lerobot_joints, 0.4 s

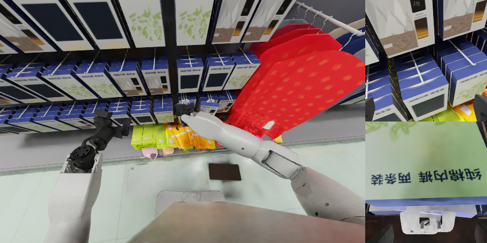R joints -39 -23 65 96 99 25 66, 636 49 510, 76 6 -65, -8 100 0, 70. L joints -28 24 21 -135 19 33 14, 463 344 656, 95 -17 -25, -21 -96 -17, 89. Torso joints -514. Base. Camera 158 57 1099, 53 0 -85, 0 -100 0
{"right_j1.pos": -39.2, "right_j2.pos": -22.7, "right_j3.pos": 64.7, "right_j4.pos": 96.5, "right_j5.pos": 99.3, "right_j6.pos": 24.5, "right_j7.pos": 66.1, "right_grip.pos": 78, "left_j1.pos": -28.3, "left_j2.pos": 24.3, "left_j3.pos": 20.6, "left_j4.pos": -134.7, "left_j5.pos": 18.7, "left_j6.pos": 32.5, "left_j7.pos": 13.5, "left_grip.pos": 99, "t1.pos": -513.5, "forward.pos": 0.0, "left.pos": 0.0, "turn_left.pos": 0.0}

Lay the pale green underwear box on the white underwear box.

{"right_j1.pos": -40.1, "right_j2.pos": -21.9, "right_j3.pos": 64.8, "right_j4.pos": 93.6, "right_j5.pos": 99.7, "right_j6.pos": 24.4, "right_j7.pos": 64.1, "right_grip.pos": 79, "left_j1.pos": -28.3, "left_j2.pos": 24.3, "left_j3.pos": 20.6, "left_j4.pos": -134.7, "left_j5.pos": 18.7, "left_j6.pos": 32.5, "left_j7.pos": 13.5, "left_grip.pos": 99, "t1.pos": -513.5, "forward.pos": 0.0, "left.pos": 0.0, "turn_left.pos": 0.0}
